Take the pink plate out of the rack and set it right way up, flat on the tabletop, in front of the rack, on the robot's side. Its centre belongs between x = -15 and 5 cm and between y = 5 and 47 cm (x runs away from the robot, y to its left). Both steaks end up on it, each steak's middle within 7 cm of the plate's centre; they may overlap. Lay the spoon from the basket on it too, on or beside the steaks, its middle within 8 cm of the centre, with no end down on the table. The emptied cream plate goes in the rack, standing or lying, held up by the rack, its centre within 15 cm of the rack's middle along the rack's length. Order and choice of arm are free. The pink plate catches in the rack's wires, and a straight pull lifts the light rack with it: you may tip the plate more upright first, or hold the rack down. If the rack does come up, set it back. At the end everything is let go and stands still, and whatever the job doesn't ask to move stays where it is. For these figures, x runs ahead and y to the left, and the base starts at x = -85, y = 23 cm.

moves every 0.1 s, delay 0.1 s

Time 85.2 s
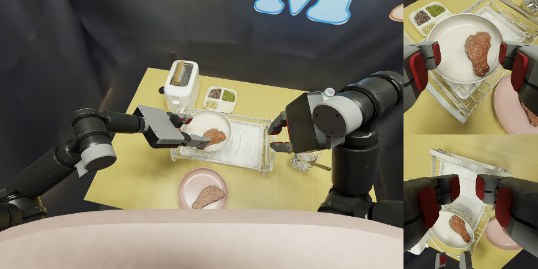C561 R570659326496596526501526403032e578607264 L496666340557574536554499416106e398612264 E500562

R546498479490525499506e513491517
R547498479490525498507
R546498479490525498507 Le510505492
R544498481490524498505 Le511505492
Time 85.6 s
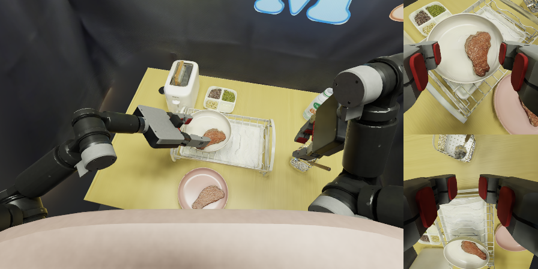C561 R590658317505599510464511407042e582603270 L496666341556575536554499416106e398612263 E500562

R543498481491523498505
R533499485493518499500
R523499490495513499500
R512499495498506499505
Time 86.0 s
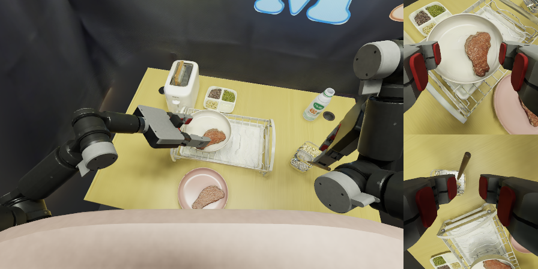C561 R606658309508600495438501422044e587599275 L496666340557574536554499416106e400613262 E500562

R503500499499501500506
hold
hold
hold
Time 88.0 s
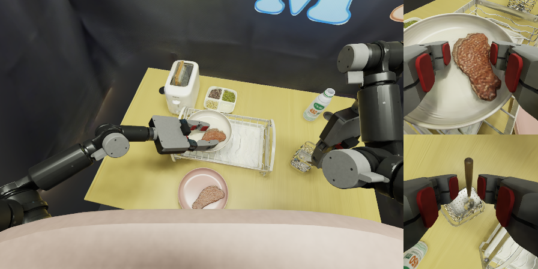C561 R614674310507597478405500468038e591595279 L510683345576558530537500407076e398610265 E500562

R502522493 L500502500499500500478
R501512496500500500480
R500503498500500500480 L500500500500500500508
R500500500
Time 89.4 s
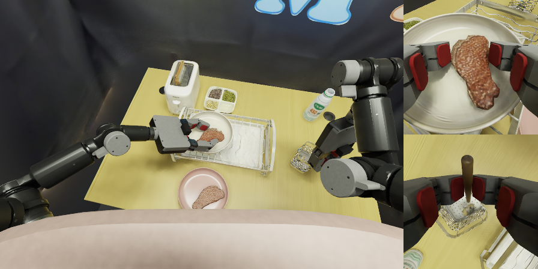C561 R614681308507597478405500468015e591599275 L510683345576558529537499407055e398610266 E500562

R500490501 L500474500
R499479502 L500466500
R500470501 L500469500
R501465497 L500473501
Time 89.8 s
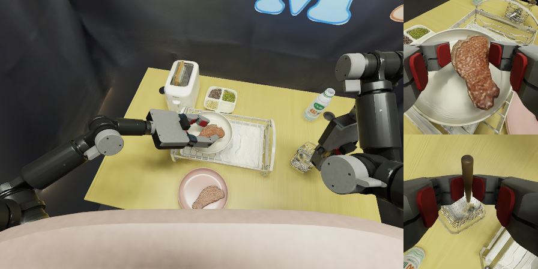C561 R614677307507597478405499469015e591598277 L509674345576558529537498407055e396610265 E500562

R502462495 L501485501
R502461495 L501496501
R502467496
R502472497
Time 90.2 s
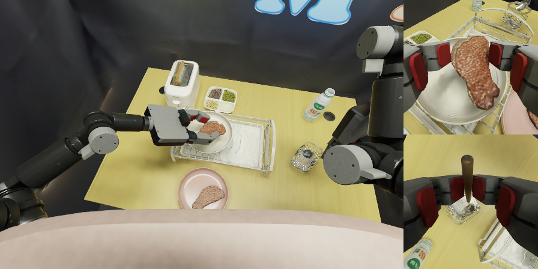C561 R615659305507597478405499468015e591592281 L510667345576558529537499407055e395610266 E500562

R501485499
R501497501
hold
hold
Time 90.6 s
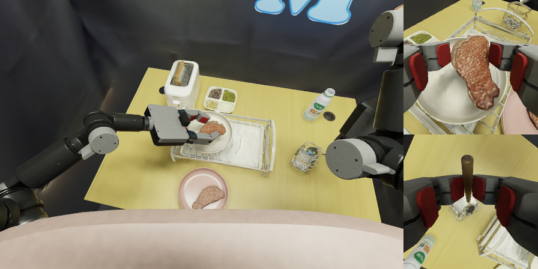C561 R616653304507597478405499468015e592589283 L510667345576558529537499407055e394611264 E500562

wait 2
R502500503501495503500 L497500482
R504500505503490506500 L493499464
R509500509505484509500 L491500448
R511499512506479512500 L489499440500499500500
R513498512506477513500 L489502437
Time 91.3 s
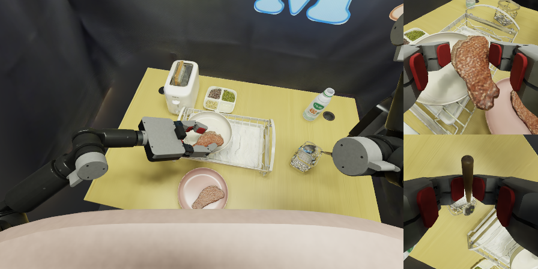C561 R618653307499599484415491449015e597590283 L506666328576558530537499407055e390616251 E500562

R513499513506476514500 L489506436
R502501509506477514500e521493501 L491523447
R490502505506477514500e512496500 L494538457499499500500e496500450
R467506498506478514500 L495549473e498499468
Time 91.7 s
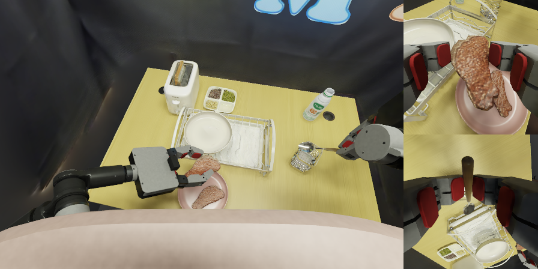C561 R620653312482598490443482420015e607588283 L502671305576558531538499408055e386620228 E500562

R450509491505479513500 L497555485
R443510488505481511500 L496551492
R441510486504484509500 L497544494
R440511486504484509500 L498534497
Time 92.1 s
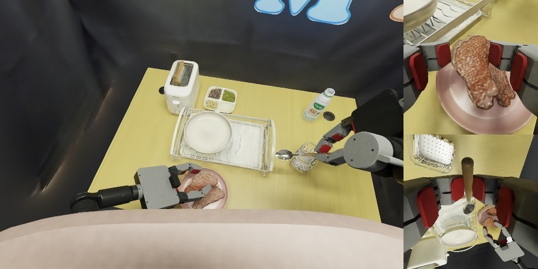C561 R599656308468594491473482405015e601593280 L501693298575558531539499408055e385620221 E500562

R440511486504484510500 L499524499
R440510485504484510500 L500512500499500500526
R441510485504484509500 L500503500499500500526
R440510485503485509500 L498485501500500500506
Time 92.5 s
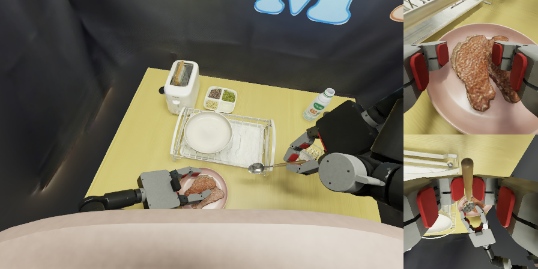C561 R573661302457590487500486401015e588599273 L501701298575558530539499408075e385620224 E500562

R440510484503484509500 L496470501
R441511484504484509500 L486463505
R441511484504485509500 L478459509500499501500
R443516486503486508500 L465468514500498502500e476491501
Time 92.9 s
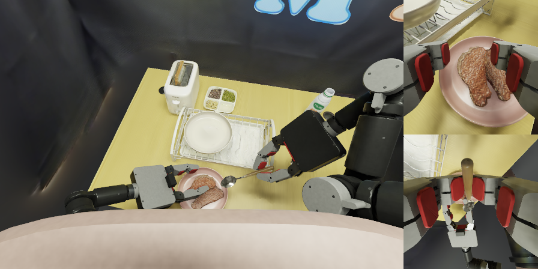C561 R547665296449584482525494403015e578603266 L497688300575559530539498408078e380618222 E500562

R446522488502488507500e500513484 L457475519499497501500
R453530489501492505500e508515484 L452479521499497502500
R461538491500495502500 L452479522500497502500
R466542494 L452479521500497502500
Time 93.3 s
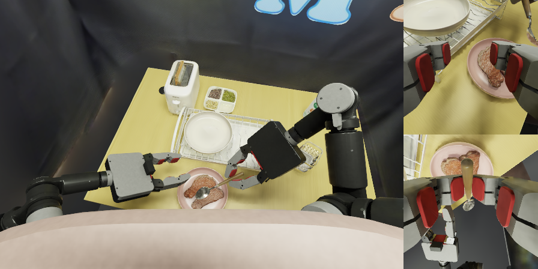C561 R524676293445580477540501408015e576608259 L478677307572561533543498410076e366612225 E500562

R468544495 L451479521499497503500
R476539496e514507499 L451480521499497503500e458460518
R484534497e518506503 L452480521500497502500e459452518
R496528498 L461484517500498502500
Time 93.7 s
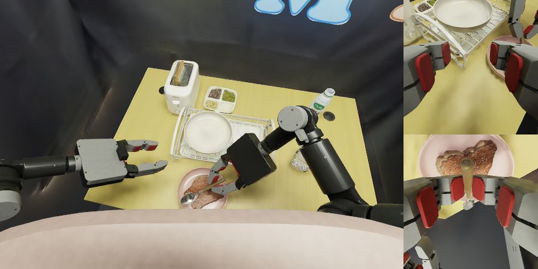C561 R511693292444579476541501409015e578610257 L457668317569563536548498412076e350598232 E500562

R501520498 L469488513500498502500
R501510500500500500518 L483494507
R500503500500500500518e507502501 L496499502
R500501500e506502501
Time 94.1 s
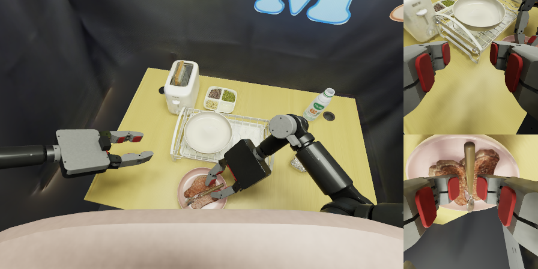C561 R510701291445580475541500409031e581611258 L446663322567564538550499414076e342586235 E500562

hold
hold
hold
hold
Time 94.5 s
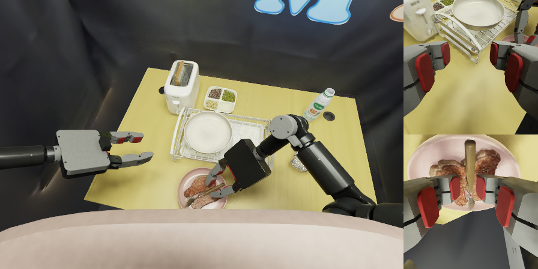C561 R510701291445580476541501409032e582611258 L446663322567565537550499413076e342586235 E500562

hold
hold
hold
hold
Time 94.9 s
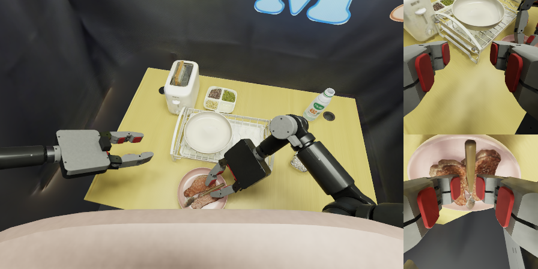C561 R510701291445580476541501409031e582611258 L447663322567565537550499413076e342586235 E500562

hold
hold
hold
hold
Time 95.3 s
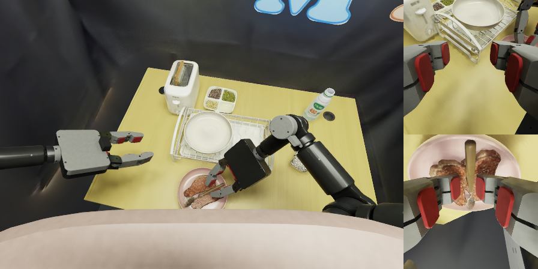C561 R510701291445580476541501409031e582611258 L447663322567565537550499413077e342586235 E500562

hold
hold
hold
hold
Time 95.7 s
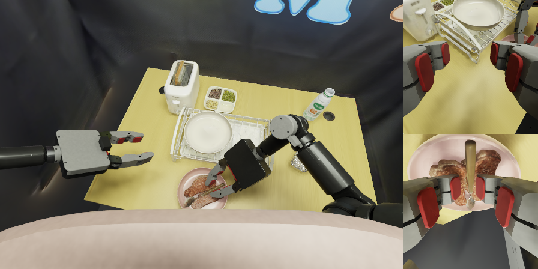C561 R510701291445580476541501409031e582611258 L447663322567565537550499413077e342586235 E500562

hold
hold
hold
hold
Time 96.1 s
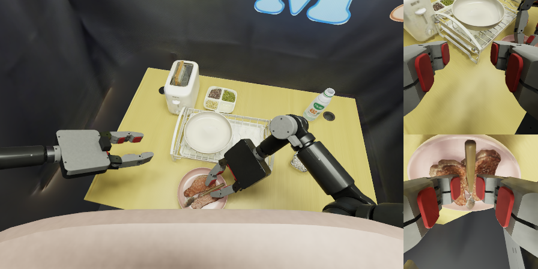C561 R510701291445580476541501409031e582611258 L447663322567565537550499413078e342586235 E500562

hold
hold
hold
hold
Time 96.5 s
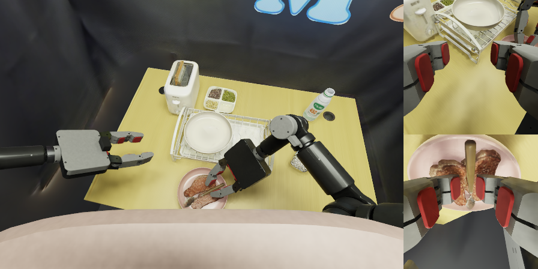C561 R510701291445580476541501409031e582611258 L447663322567565537550499413079e342586235 E500562

hold
hold
hold
hold
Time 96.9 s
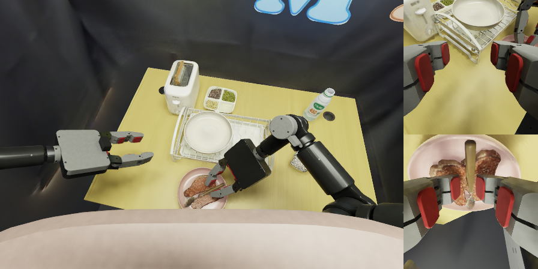C561 R510701291445580476541501409031e582611258 L447663322567565537550499413078e342586235 E500562

hold
hold
hold
hold
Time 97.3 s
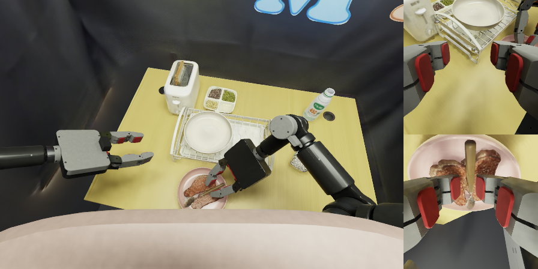C561 R510701291445580476541501409031e582611258 L447663322567565537550499413078e342586235 E500562

hold
hold
hold
hold
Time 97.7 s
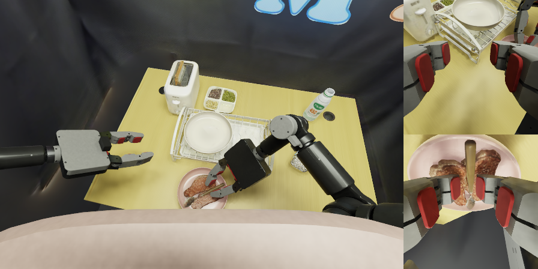C561 R510701291445580476541501409031e582611258 L447663322567565537550499413078e342586235 E500562

hold
hold
hold
R504483502
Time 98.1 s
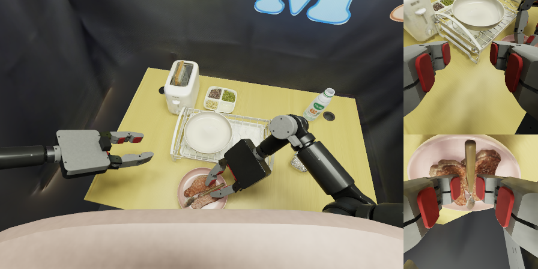C561 R510701291445580476541501409031e582611259 L447663322567565537550499413077e342586235 E500562

R509467504
R517461506 Le498495504
R523457507e516500508 Le497494504
R531461506e522500509 L499501499
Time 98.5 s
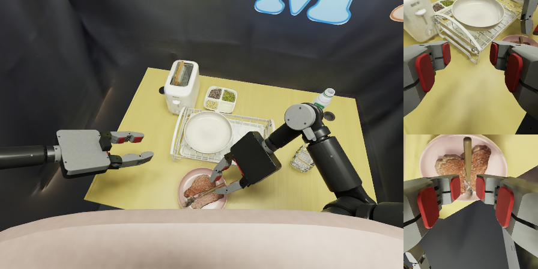C561 R516686292445579475541500409031e583611259 L447663321567564537550499413077e342585235 E500562

R540467505
R540468506
R540467505
R534471505
